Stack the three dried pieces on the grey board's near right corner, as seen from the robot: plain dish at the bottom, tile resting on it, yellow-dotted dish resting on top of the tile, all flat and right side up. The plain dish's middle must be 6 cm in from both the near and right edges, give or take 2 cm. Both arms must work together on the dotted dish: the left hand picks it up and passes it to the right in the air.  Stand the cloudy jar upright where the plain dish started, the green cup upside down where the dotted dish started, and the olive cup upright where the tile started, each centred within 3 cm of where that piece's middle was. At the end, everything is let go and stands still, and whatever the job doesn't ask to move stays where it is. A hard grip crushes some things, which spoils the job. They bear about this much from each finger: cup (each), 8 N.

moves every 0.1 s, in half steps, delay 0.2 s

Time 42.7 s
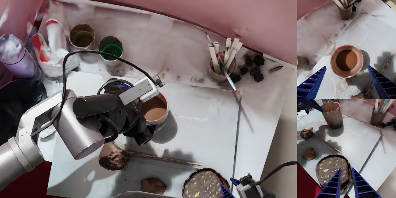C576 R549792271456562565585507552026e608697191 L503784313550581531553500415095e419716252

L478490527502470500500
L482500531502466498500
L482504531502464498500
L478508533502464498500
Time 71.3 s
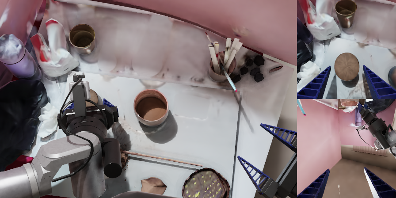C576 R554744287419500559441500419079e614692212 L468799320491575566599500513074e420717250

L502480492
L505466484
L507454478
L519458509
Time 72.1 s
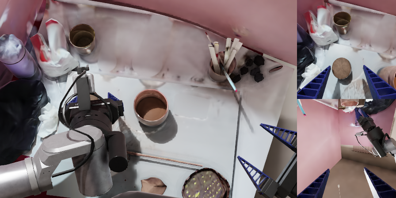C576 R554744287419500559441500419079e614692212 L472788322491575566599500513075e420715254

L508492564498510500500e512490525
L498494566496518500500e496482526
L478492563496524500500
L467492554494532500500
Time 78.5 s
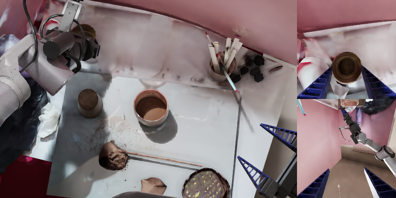C576 R554744287419500559441500419079e614692212 L463799362519581556595500469064e429701276

L500484500
L500464500
L500450500
L504442502
L506442500
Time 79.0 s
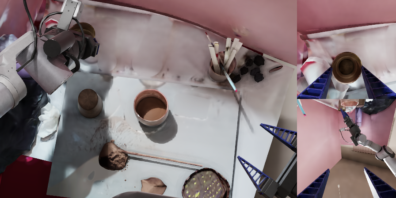C576 R554744287419501559441500419079e614692212 L463796362518581556595500469064e426700276

L504466500
L502488502
hold
hold
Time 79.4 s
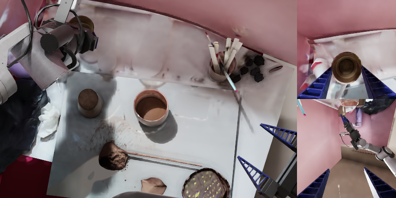C576 R554744287419501559441500419079e614692212 L463786362519581556595500469064e419696276

hold
L512500495500502500500
L523500489
L547500477500506500500
L562502468500508500500
L554502471500506498500
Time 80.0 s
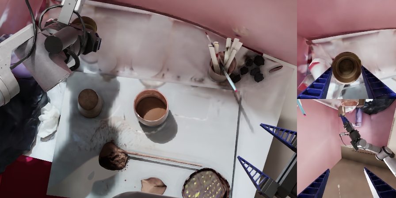C576 R554744287419501559441500419079e614692212 L466785361519581556595500467064e420697276

L552504469500506500500
L558504466500508500500
L568504464498508498500
L560504468498506500500
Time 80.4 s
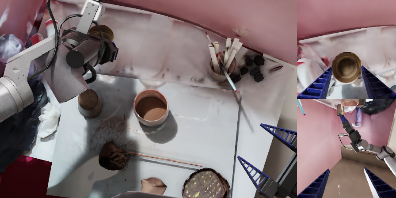C576 R554744287419501559441500419079e614692212 L478786355521581555593501463064e422699275

L564502468500508500500
L566500468502508500500e527522490
L564500468500508500500e529524490
L564502466498506498500
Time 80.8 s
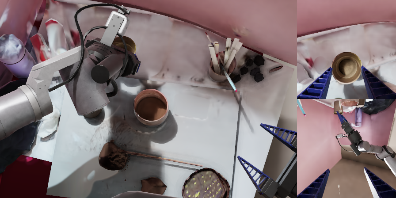C576 R554744287419501559441500419079e614692212 L491786348524581554591500458064e427702275

L560500470500506498500
L562502468500508500500
L564502466500508500500
L562500470500506500500
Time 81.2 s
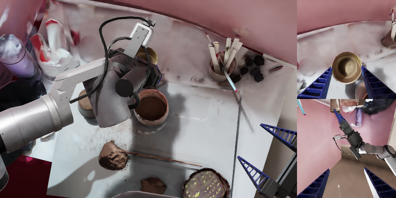C576 R554744287419501559441500419079e614692212 L504787342527581552589500454064e434706273

L558502470500506500500
L562502470500508500500
L560502470500506500500
L553506475502506500500
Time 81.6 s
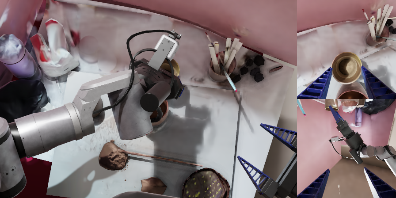C576 R554744287419501559441500419079e614692212 L517787335530581550586500449064e441708273

L541512479
L531512484500504502500
L525508488
L514514495
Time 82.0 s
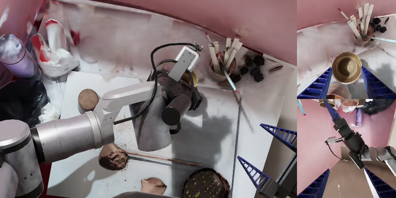C576 R554744287419501559441500419079e614692212 L527788330532581550584500446064e449709271

L504518498
L500518500
L500516498
L500516498
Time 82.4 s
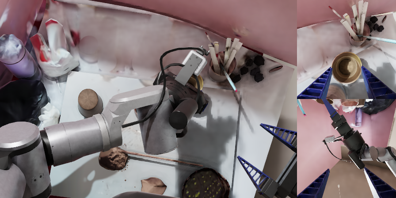C576 R554744287419501559441500419079e614692212 L530791329532581549583500445064e452710271

L500516498
L502516498e506494506
L502512500e505492510
L500502504
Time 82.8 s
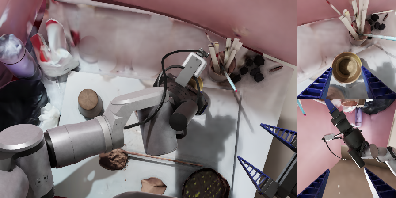C576 R554744287419501559441500419079e614692212 L530794328532581549584500445064e453710270

hold
hold
hold
hold
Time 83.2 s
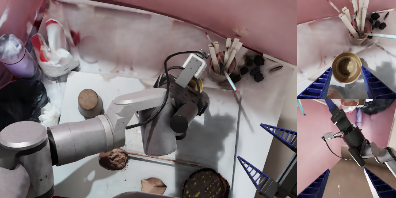C576 R554744287419501559441500419079e614692212 L530795328532581549584501445064e454709271

L500500500500500498514
L500500500500500498513
L500500498500500500508
hold
L498488494
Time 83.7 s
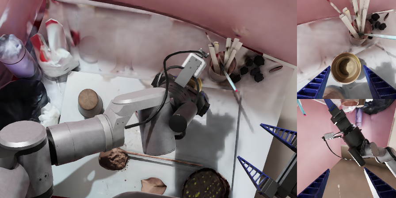C576 R554744287419501559441500419079e614692212 L530794329532581549584500445075e454709271

L493474488
L487444481e455486519
L482420471e443482522
L488414471
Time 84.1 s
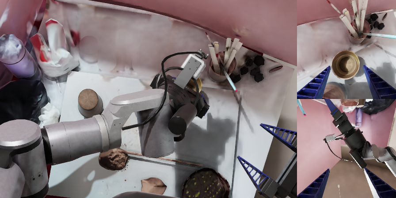C576 R554744287419501559441500419079e614692212 L528791327532581549584500446076e450708272

L490422471
L493444480
L497464490
L500482496
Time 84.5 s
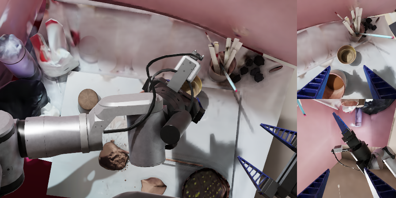C576 R554744287419501559441500419079e614692212 L525776321532581549584500445076e441705275

L500492502
hold
hold
hold
